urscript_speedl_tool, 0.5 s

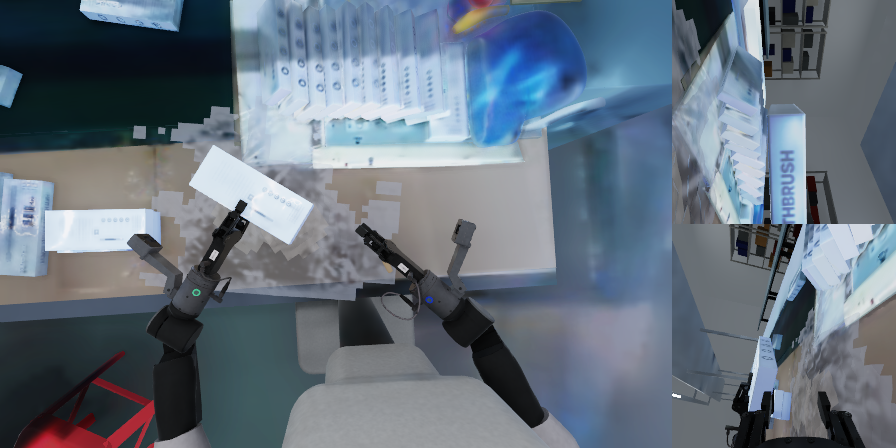R 59 577 -2, -76 10 65, 22 97 10, 44. L -175 560 42, 50 1 86, -1 -100 1, 29. Camera 701, 0 100 2, 100 0 0

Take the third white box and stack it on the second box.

speedl(in_tool([-0.037, 0.059, -0.117, -0.55, -0.09, -1.09]), a=5) # right
rq_move(96) # right
speedl(in_tool([0.209, 0.005, -0.179, 0.28, 0.44, -0.10]), a=5) # left
rq_move(203) # left
